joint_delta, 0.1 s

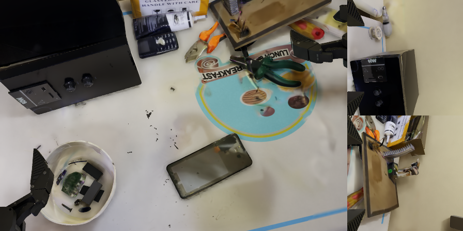R joints 4 -15 -21 -138 11 75 48, 480 -354 146, 77 19 -60, 24 -97 0, 108. L joints 47 14 11 -142 15 15 -4, 376 244 142, 96 -13 -26, -14 -99 -1, 108. Camera 145 4 783, 32 -8 -94, -25 -97 0

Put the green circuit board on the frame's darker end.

L502523517483506537484500
